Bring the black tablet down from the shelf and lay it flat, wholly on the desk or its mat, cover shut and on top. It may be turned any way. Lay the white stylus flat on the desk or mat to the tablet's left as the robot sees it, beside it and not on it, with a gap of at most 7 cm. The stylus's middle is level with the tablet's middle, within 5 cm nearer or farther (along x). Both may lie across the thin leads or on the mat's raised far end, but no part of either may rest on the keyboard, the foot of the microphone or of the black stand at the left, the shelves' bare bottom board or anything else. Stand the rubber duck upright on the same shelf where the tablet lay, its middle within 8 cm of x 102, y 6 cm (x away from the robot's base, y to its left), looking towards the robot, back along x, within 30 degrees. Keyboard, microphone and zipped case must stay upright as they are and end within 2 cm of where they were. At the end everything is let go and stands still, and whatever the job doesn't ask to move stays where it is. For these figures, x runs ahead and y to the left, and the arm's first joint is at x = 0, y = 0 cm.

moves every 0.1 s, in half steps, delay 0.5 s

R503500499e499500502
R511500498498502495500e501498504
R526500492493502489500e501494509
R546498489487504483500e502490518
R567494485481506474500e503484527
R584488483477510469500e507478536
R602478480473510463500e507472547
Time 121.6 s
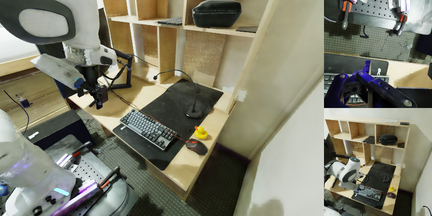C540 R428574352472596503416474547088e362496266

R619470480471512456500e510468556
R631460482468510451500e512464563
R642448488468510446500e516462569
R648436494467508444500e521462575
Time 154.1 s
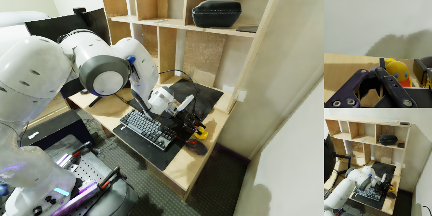C540 R552641373576536446442498418049e452531343

R497502501502500501474
hold
hold
hold
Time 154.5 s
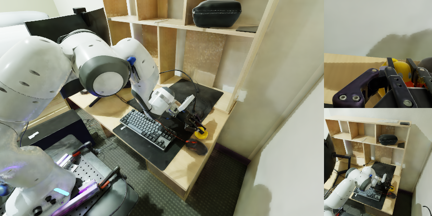C540 R553642373576536446443498418026e452531342

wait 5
R495488502
R494474504
R489438509500498500490
R483404511498496499490
R475366517496490499490
R466342518496482501490
R458332524496474501490
R451328525493468502490
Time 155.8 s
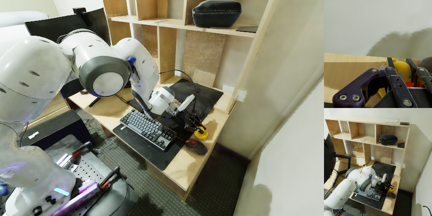C540 R553641374576538447443499418025e452530342

R447328524492466499490
R447330526492464499490
R447334526492462499490
R447336524492462499490
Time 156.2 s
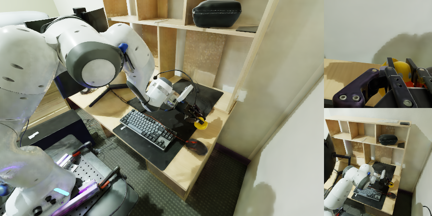C540 R552627381580538453449502414025e448521339

R447342530491464497490
R445348538491464497490
R440364556491466495490
R438376568493468495490
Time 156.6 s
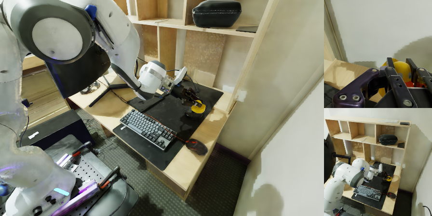C540 R547604391587539469466502406025e437505333

R437388578493470495490
R438394582492472497490
R441396585494474498490
R443394590494474498490
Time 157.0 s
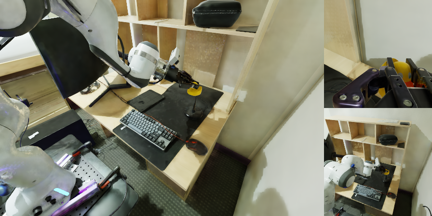C540 R541582401591539488486502401025e424494328

R448390596496474499490
R450390601496474499490
R452392602496474499490
R453392604496472499490
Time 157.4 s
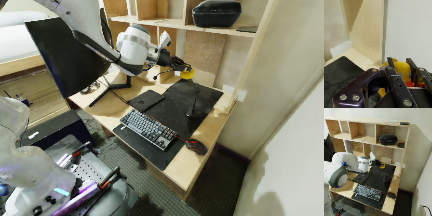C540 R531566416593537505505501400025e415489326

R453394604498472499490
R454394607498472499490
R456394608498472499490
R457396612498472499490
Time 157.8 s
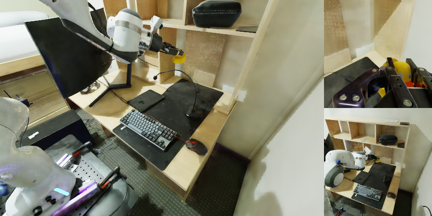C540 R522552433591536520521500402025e410487326

R457400616498472499490
R460406622497470501490
R466410624497470501490
R469414625499472504490
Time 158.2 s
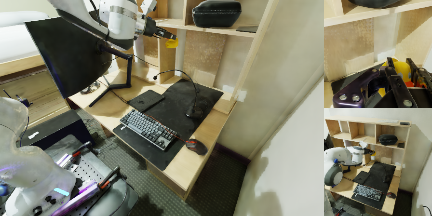C540 R513537450587536535538500407025e408487327

R494436621499478504490
R514460617499484504490
R530482602499490504490
R547504597496496505490
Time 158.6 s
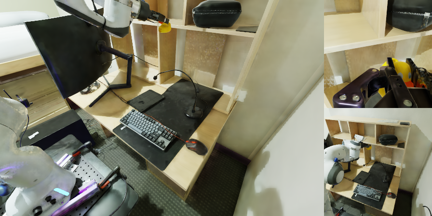C540 R503522466580534548552499415025e410488329

R558514594
R564518596
R555516580
R553518573
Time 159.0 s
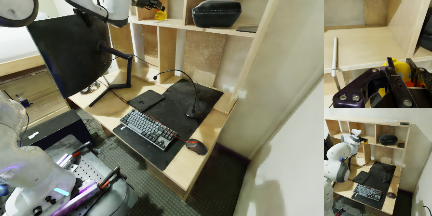C540 R499511482574533558562499422025e417493335

R549516566
R545514560
R536512555
R527508543
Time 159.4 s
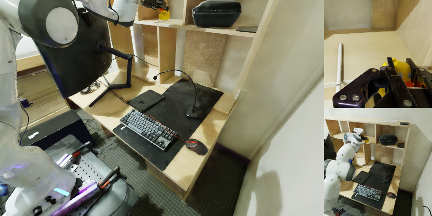C540 R505512494572535560564500423025e426503345

R522510535
R518510527
R513510524
R510510520
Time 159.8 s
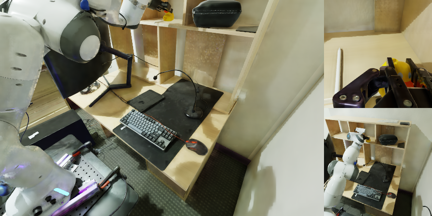C540 R512515502571536560565500424025e431513354

R508510520
R506510519
R505512517
R502508513
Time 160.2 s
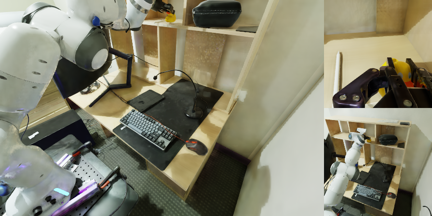C540 R515517506571535561565501424025e431521360

R499506510
R495504507
R494504506494502498490
R494504506494502498490
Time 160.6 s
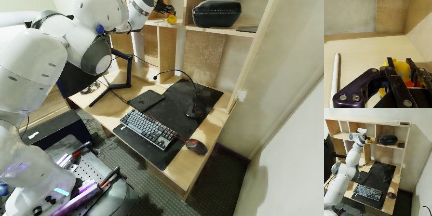C540 R517519508571535561564501424025e431525363

R494504506494502498490
R494504504
R494504504
R495504502
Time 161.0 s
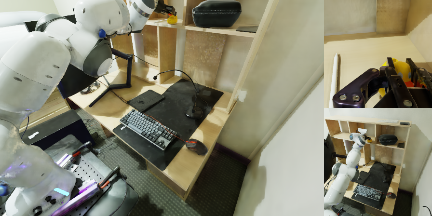C540 R518519509572535561564501423025e431528365

R497504501
hold
hold
hold
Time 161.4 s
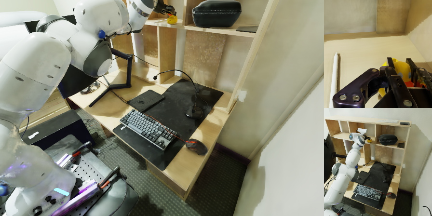C540 R517519510572535559564499423025e430528366

R500504500499500502529
R500502500499500502529
R500502500499500502529
R500500500500500500521
R501494498502500501512
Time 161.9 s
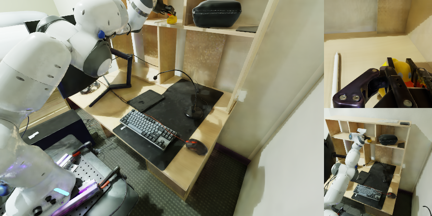C540 R517519510573535559564498423025e430529367

R501492498
R501492498
R499494497
R498496499
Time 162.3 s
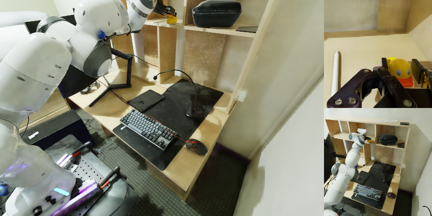C540 R517520510573536559564498423043e430529367

R498496499
hold
hold
hold
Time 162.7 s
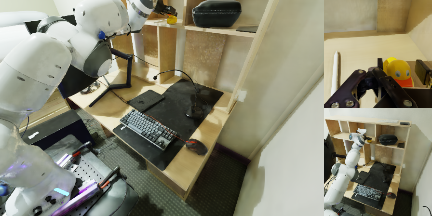C540 R517520510573536559563499423055e430529367

hold
hold
hold
hold
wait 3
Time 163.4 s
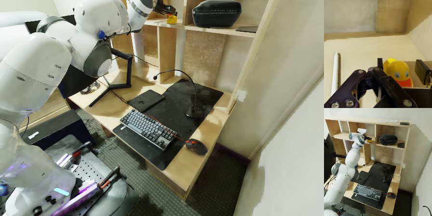C540 R517520510573536559563499423055e430529367

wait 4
R491498490
R482494485
R461488465
R446480449
R427482443497498497500
R413488440495496496500
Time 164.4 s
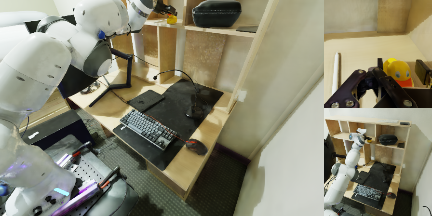C540 R517520510572536559564499423055e430529367

R430498452495496496500
R426512470492490497500
R419522489494484498500
R418524499496482499500
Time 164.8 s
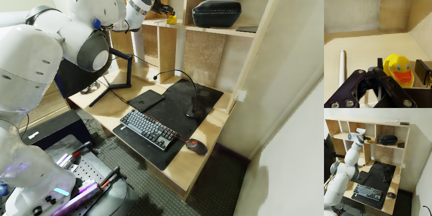C540 R512518507571536561564502424055e430520360

R420522506496482501500
R428516507496482499500
R435508509498484499500
R446502509498486499500
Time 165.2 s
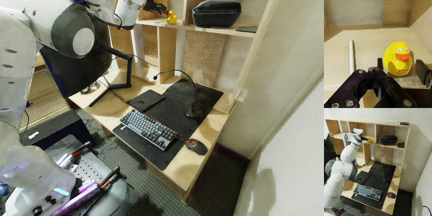C540 R502518502569537562567500426055e428508351

R457498508500488500500
R466494507501490498500
R472490507501492498500
R474488508501492498500
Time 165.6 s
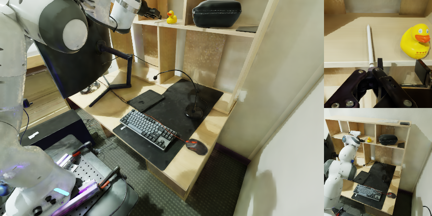C540 R492523503563539567573499432055e427505347

R474488508501492498500
R473488510501492498500
R474488508501492498500
R478484507501492498500
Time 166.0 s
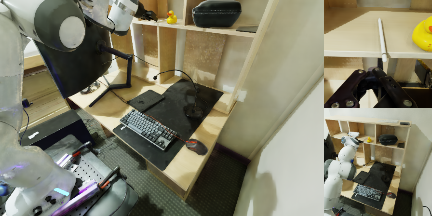C540 R485526504558541570577499436055e426504346

R483482507501494498500
R489480507
R492480506
R492480506
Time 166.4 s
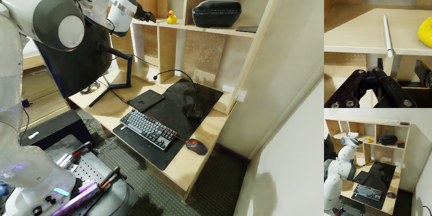C540 R482527504556541572579500438055e426503346

R492480506
R494482506
R496486505
R501492504
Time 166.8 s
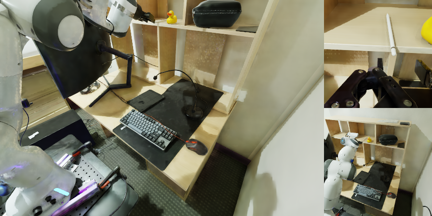C540 R481528504555541572579500439055e426503345

R503496503
R505498504
R503498503
R502498505
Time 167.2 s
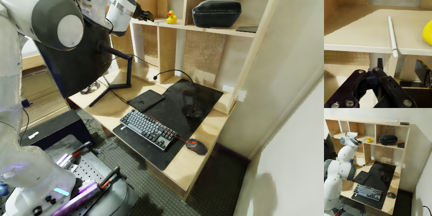C540 R480526505555541573580500440055e426503345

R502500505
R501500504
R501502504
R501502504
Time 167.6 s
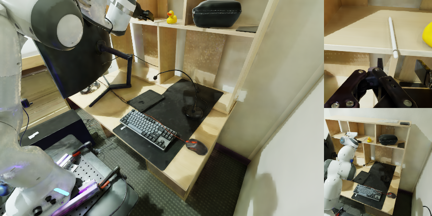C540 R480525505555541573580499441055e426503345

R501504504
R501502504
R499502504
R499502504
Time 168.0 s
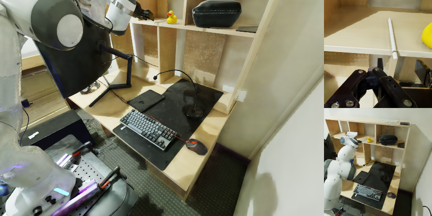C540 R480525505555540573580499440055e426503345

hold
hold
hold
hold
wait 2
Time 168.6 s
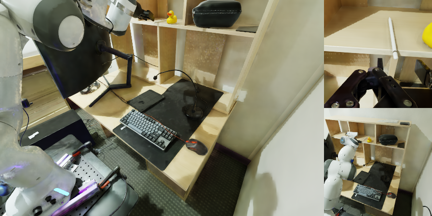C540 R480525505554541573580500441055e426503345

R509500510499500497493
R517500519499500497493
R533500539500502500488
R548502557500502500493
R553504567500502500490
R552508569499500502495
R545508560
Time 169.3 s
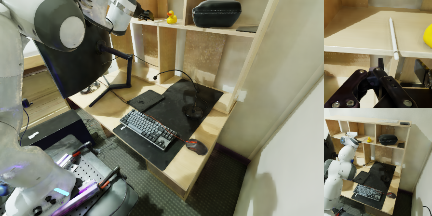C540 R480525506554541574581499441050e427504346

R537510551
R531508540
R523504531
R516506522
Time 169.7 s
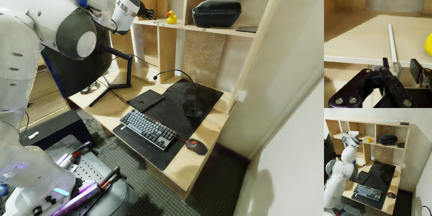C540 R485525512555541573580498440037e429511352

R510506514
R507506509
R504506506
R503510503
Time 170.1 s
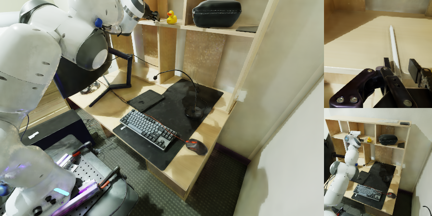C540 R490527518554541573581498441035e431520360

R501514503
R501516503
R501516503
R501516503
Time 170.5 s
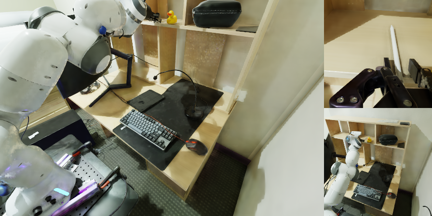C540 R492529521554541573581499441035e431524363

R501516503
R501516503
R501516503501502498464
R501516503501502498464
R501516503501502498467
R504516499500502500477
R510516497499504502487
R510516495499504502491
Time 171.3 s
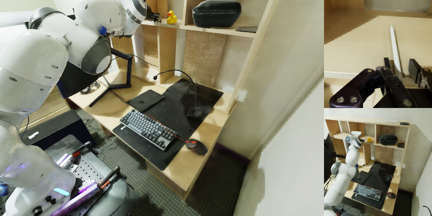C540 R492529521554541573581499441034e431524363

R510516495499504502491
R510516495499504502491
R510516495
R510516495
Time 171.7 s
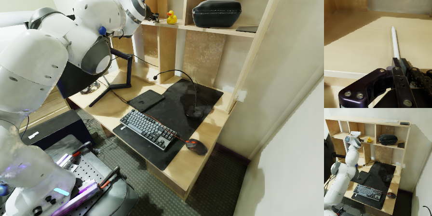C540 R491529522554540574581498442008e431524363

R510516495
R510516495
R510516495
R510516495
R510516495
R510516495
R510516495
R510516495
R510516495
R510516495
R507510492
R503502491
R492486480
R483470471
R465462450
R447454427
R448456425
R442468410
R437482400497504501492
R432492392
R443498402
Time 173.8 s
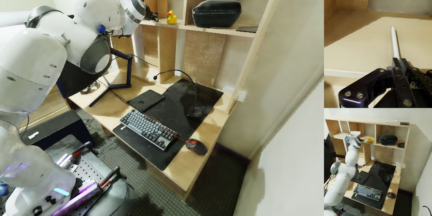C540 R489528521554540574581499442008e431522362

R442502397496504499492
R437504395496504501492
R431504389496504501492
R441506401496504501492
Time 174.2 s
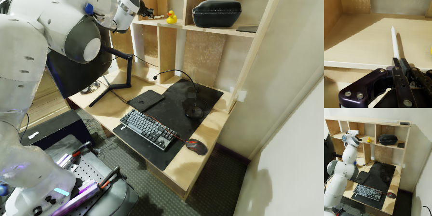C540 R483523513553541574581500442008e429511352

R442510397496506501492
R439514394496506501491
R435516389496508501491
R449516402496508501491
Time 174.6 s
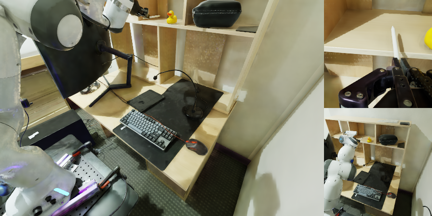C540 R475521503553541575582500442008e425501342

R452538407494510498491
R452558412494512498492
R455566421496510501492
R464582433496510501491
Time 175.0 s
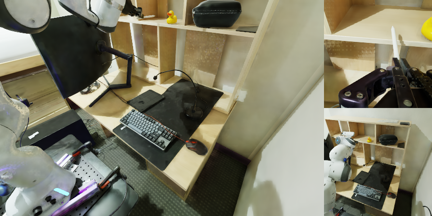C540 R467520494551542575583501444008e417492333

R473592444498512499491
R478602454498510499491
R485584465500508500491
R485584471500508500491
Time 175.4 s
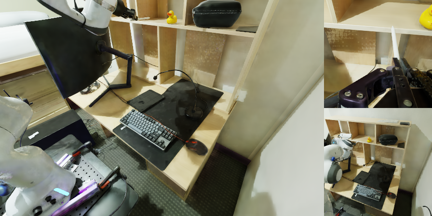C540 R460523485551542574582500443008e405486328

R483586475500508500491
R477598479500510500491
R481586483499508502491
R480588485501508503491
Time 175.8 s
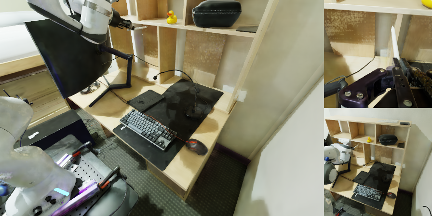C540 R455535480553543573581499441008e399485326

R480590485501506503491
R478600484501506503491
R480586485499506502491
R480588485499506502491
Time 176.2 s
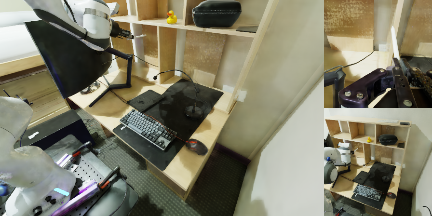C540 R452546478555543572580498440008e400485327

R480590485502506501492
R476598483502506501491
R480584485
R480584485
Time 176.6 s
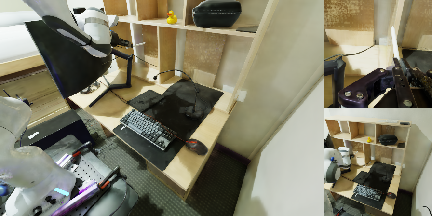C540 R450558477556543571579498438008e404487329

R480586485502506501491
R478596484502506501491
R481582483
R481584483
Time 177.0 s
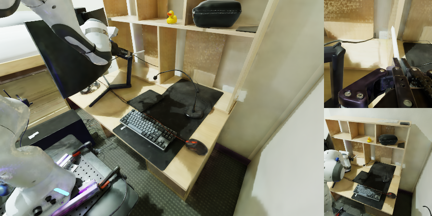C540 R447568476557543570578498437008e408488331

R482586483502506501491
R482594483502506501492
R482580483
R482582485
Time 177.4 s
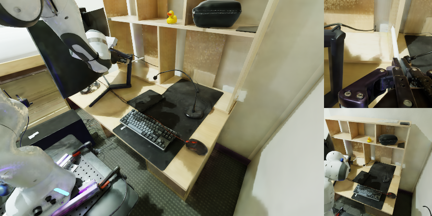C540 R443582476558544569577498436008e414492335

R482582483504504499491
R481590483504504499491
R482574483
R480576485
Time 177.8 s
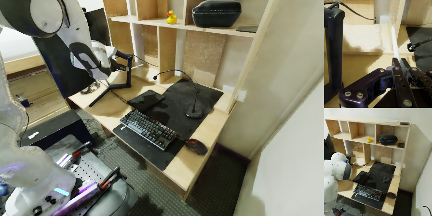C540 R440594475559544567576498435008e420496340

R482576485504504499492
R480584485504506499491
R482570485504504501492
R481572489
